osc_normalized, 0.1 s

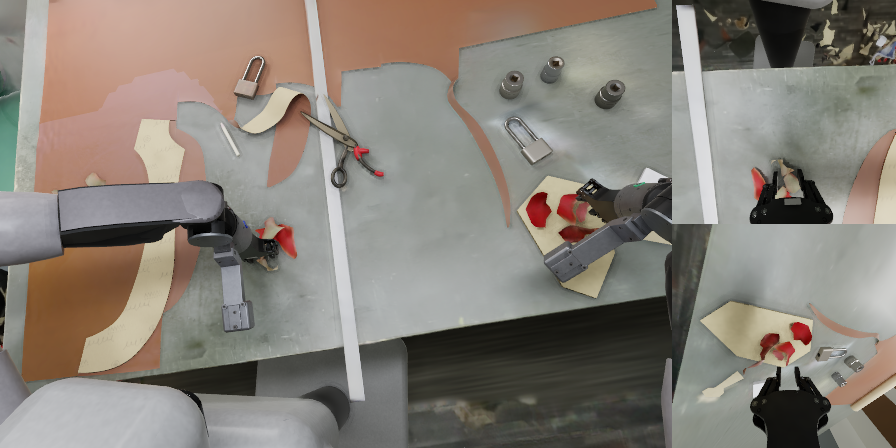R 413 -528 77, 35 0 -94, 71 65 27, 24. L 328 58 20, 1 0 -100, -16 99 0, 36. Camera 148 -206 852, 28 14 -95, 4 -99 -13

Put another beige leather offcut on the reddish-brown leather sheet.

[0.001, 0.013, 0.009, 0.000, 0.000, 0.000, 0.33, 0.000, -0.001, -0.003, 0.000, 0.000, 0.000, -0.02]
